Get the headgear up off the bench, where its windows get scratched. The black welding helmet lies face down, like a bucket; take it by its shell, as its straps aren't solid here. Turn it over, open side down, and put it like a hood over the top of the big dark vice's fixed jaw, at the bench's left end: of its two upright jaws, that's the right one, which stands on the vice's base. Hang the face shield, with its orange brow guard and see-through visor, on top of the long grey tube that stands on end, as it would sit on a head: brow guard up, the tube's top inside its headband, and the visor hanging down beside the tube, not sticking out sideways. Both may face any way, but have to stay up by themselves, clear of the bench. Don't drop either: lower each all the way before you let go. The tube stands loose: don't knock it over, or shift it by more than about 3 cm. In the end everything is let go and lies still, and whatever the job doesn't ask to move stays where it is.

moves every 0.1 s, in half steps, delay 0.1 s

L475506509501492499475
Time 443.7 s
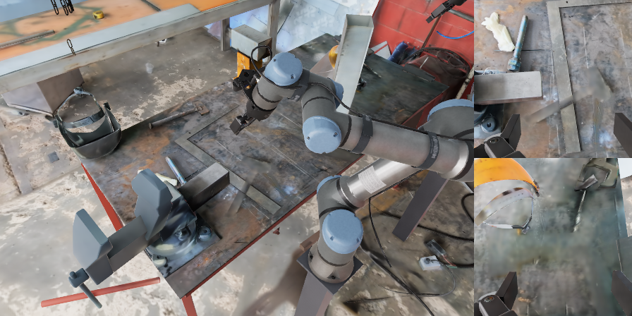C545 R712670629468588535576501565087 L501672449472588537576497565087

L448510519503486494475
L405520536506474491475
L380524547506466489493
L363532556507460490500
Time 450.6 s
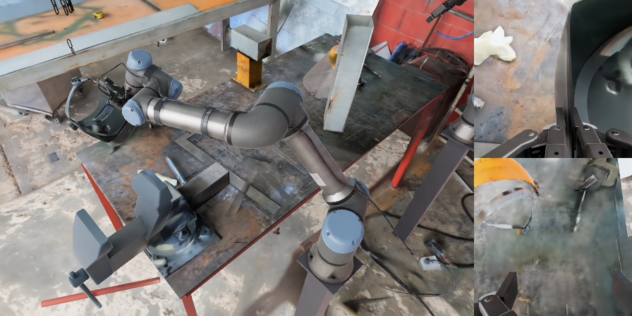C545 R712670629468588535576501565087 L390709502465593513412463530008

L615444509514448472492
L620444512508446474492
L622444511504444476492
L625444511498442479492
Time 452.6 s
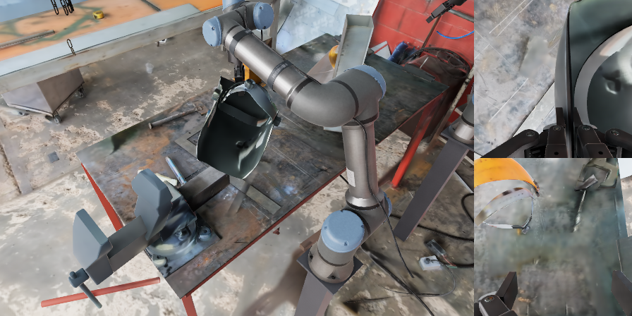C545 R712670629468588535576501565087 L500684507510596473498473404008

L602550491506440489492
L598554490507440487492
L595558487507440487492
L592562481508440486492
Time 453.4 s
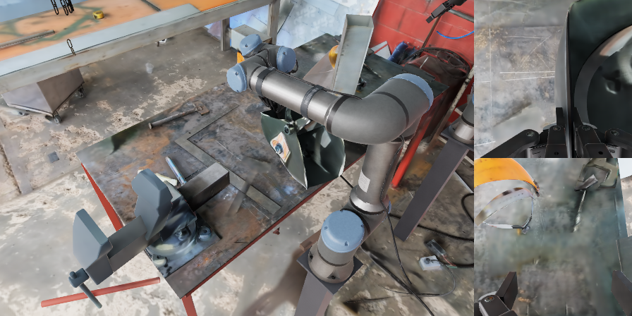C545 R712670629468588535576501565087 L535706502537593502563476426008

L587596466513446484492
L571602471511458486492
L556598477510468487492
L532582484504482493492
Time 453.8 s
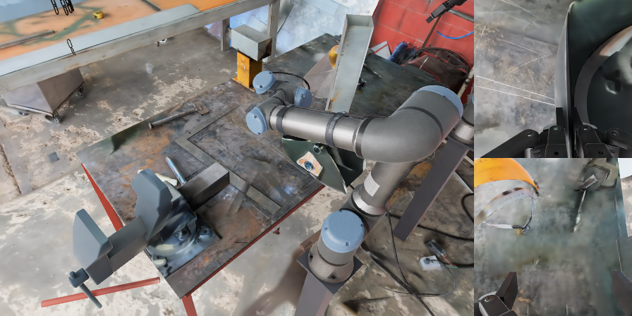C545 R712670629468588535576501565087 L550724496542588521581474447008

L521566490501490496492
L507534496
L506516497
hold
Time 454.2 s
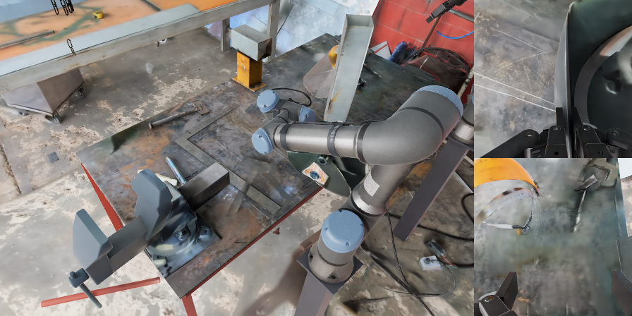C545 R712670629468588535576501565087 L553735495543587525583473452008

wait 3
L501512499
L501524499501500499492
L500532500501500496492
L500534500
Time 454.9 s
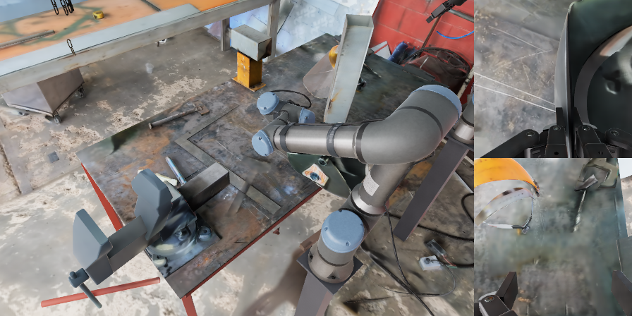C545 R712670629468588535576501565087 L553737494543586526583473452008

L499530501
L500528500
L500522500501502499492
L500518500
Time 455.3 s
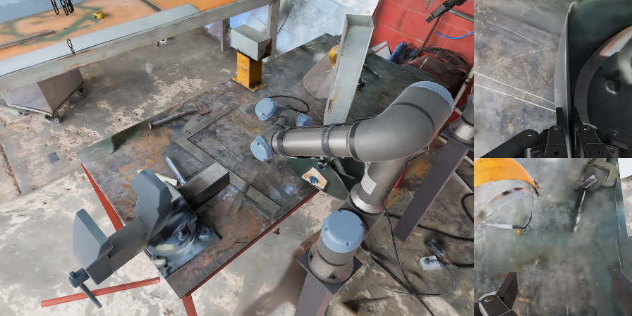C545 R712670629468588535576501565087 L553742495544586526583472451008

L499510501
L500506497
L501504496
L501504496
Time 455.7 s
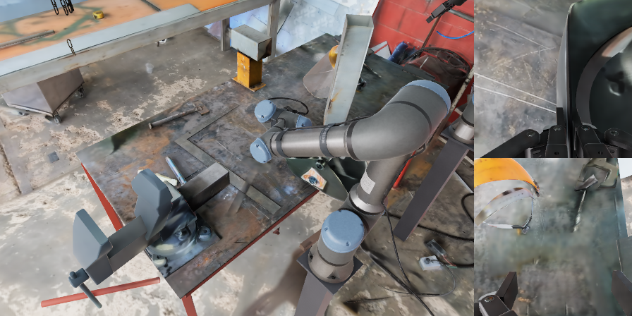C545 R712670629468588535576501565087 L553743495545585527582472451008

L501504496
L501504496
L501504496
L501504496
L501504496499500499540
L501502496499500499540
L500502497499500499540
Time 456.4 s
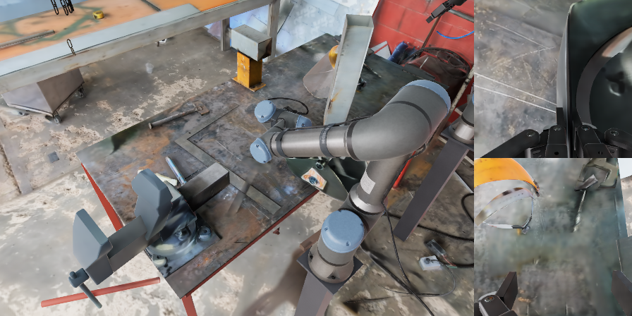C545 R712670629468588535576501565087 L553744495545585526582472451014

L499500499500500500540
L486480494499500501535
L476460490499500501521
L463420483497506506508
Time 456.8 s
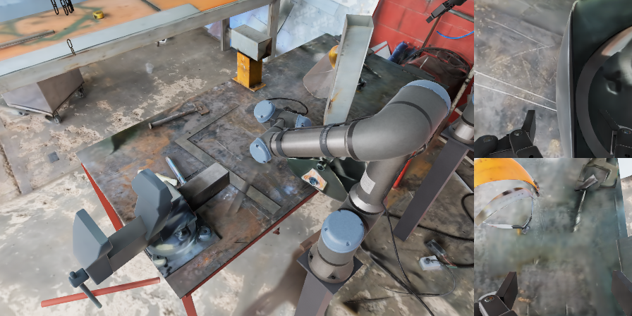C545 R712670629468588535576501565087 L552742494545585526582471451066

L459396476496510507500
L476378479490520518500
L500382483485528524500
L538400496479538533500
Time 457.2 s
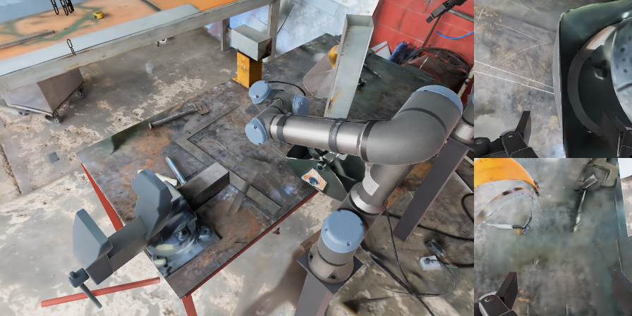C545 R712670629468588535576501565087 L546724490541590518580475445070

L561418501476540533500
L582434508475540537500
L586440509476540538500
L593450508478538540500
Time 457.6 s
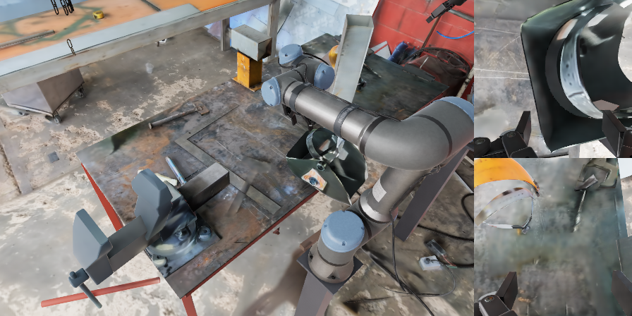C545 R712670629468588535576501565087 L558708490521598495569482430070

L599458505478538540500
L605470497475536540500
L606478492473536541500
L603490487473534541500
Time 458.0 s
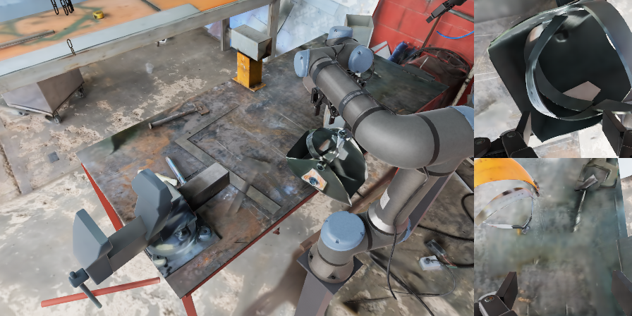C545 R712670629468588535576501565087 L576701491493597478554486417070

L602496485475534543500
L599506485475534543500
L597510484475536543500
L595522484476536541500
